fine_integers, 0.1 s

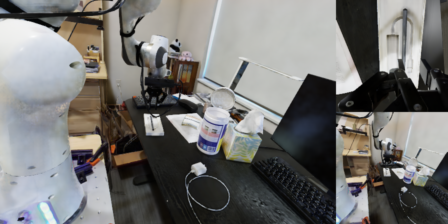R 404 394 110, 0 0 -100, -96 26 0, 29. Camera 93 -337 472, 44 79 -43, 89 -43 13
40449,39405,11040,19061,-24941,-10,2868

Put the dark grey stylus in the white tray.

done
